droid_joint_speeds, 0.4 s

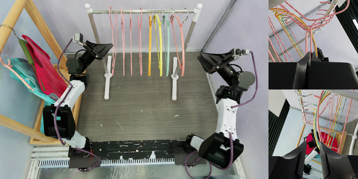R joints -28 70 58 39 -61 101, 336 -291 437, 79 57 22, 31 -7 -95, 31. L joints -6 95 69 59 40 -90, 429 125 419, 58 -70 41, -53 5 85, 3. Camera -86 28 947, 46 -2 -89, -3 -100 1

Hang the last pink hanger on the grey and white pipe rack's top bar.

[0.00, 0.00, 0.00, 0.00, 0.00, 0.00, 0.63, 0.00, 0.01, -0.02, 0.03, 0.00, 0.00, 1.00]
